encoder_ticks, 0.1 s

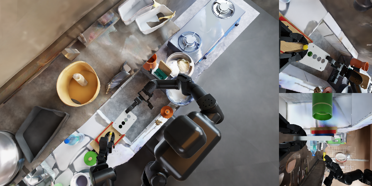R joints -40 -23 66 -63 69 -43 -33, 379 102 194, 4 100 -1, 0 1 100, 12. L joints 72 70 70 -140 55 43 -34, 335 293 317, 37 -52 -77, -82 -58 0, 16. Camera 245 97 1472, 13 -13 -98, -71 -70 0
1593,1781,2804,1331,2830,1559,1673,12,2873,2844,2845,459,2670,2540,1662,16

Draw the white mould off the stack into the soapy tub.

1593,1780,2804,1329,2830,1558,1673,0,2873,2844,2845,459,2670,2540,1662,0
